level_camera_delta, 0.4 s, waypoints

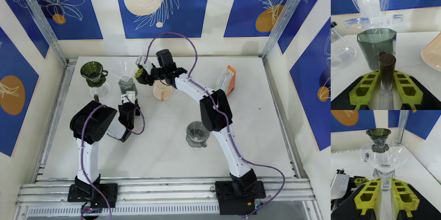R -143 810 673, -90 38 21, 22 -1 98, 13. L -180 921 612, -4 31 95, 100 4 3, 18. Camera 967, -1 86 51, 100 1 0

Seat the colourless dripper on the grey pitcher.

R499516497502501498487 L500500500500500500482
